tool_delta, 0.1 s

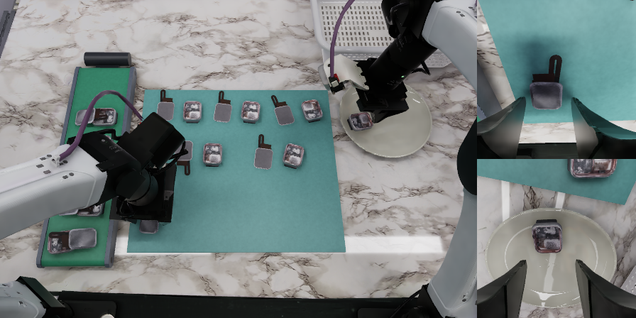R 262 638 391, -30 95 -9, -21 2 98, 54. L -156 682 183, 0 99 16, 100 0 -5, 52. Camera 704, 1 92 40, 100 -1 0

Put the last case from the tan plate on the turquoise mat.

R504497510500506500501 L499499507501500499501
